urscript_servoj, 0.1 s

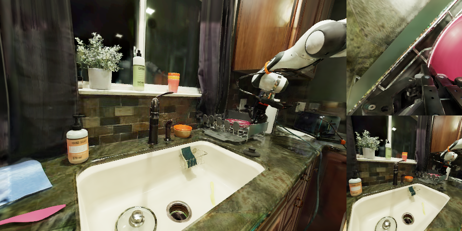R joints -21 33 -20 -89 30 118 -11, 588 -371 110, 15 21 -97, 65 71 26, 3. Camera 100 608 309, 82 -54 -19, -53 -84 7
servoj([-0.3591, 0.5819, -0.3556, -1.5620, 0.5293, 2.0639, -0.1993])
rq_move(246)

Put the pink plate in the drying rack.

servoj([-0.3605, 0.5823, -0.3484, -1.5748, 0.5384, 2.0974, -0.2279])
rq_move(254)
